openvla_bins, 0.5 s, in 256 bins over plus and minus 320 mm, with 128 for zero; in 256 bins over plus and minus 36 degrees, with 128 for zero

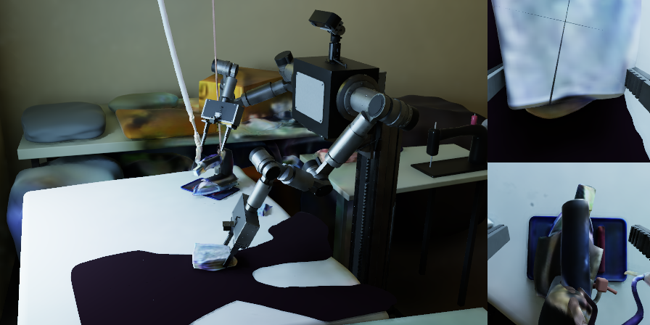R -120 -66 2106, -28 96 -5, -81 -21 55, 92. L -54 276 1636, -43 81 39, -7 -46 89, 84. Camera 850, 0 -94 -34

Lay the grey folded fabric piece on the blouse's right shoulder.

128 128 128 128 128 128 254 127 129 128 128 128 130 255
